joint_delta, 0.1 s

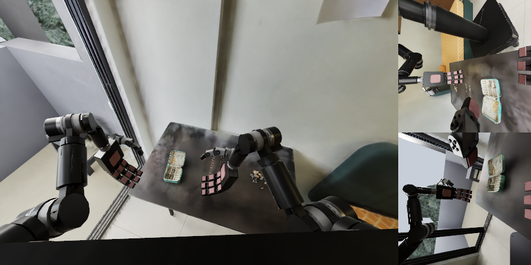R joints 137 -104 -102 -61 4 101 113, 549 -29 223, 83 37 -42, -56 45 -70, 117, tips -38 84 167, 68 210 227, 65 238 202, 63 257 170. L joints 38 96 69 59 23 -103 125, 588 272 214, 64 -58 -50, 64 5 77, 117, tips -34 -91 164, 54 -218 212, 48 -244 186, 47 -262 154. Torso joints 13. Base. Camera 104 1 924, 68 -3 -73, -3 -100 1

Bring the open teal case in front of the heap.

R500501493506514491516500t501500500i501500500m500500500r500500500 L500500491491497498492501t500500500i500500500m500500500r500500500 B500500500
